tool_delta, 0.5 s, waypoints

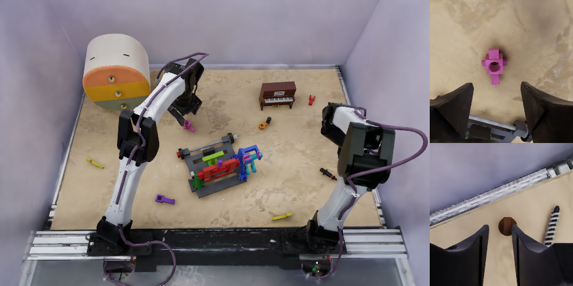R 500 887 433, 81 50 -29, -36 5 -93, 30. L -104 898 616, -19 96 19, 67 -1 74, 62. Camera 966, 0 87 49, 100 0 0

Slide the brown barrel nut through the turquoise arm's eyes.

R485508513498501497499 L500500500500499500501
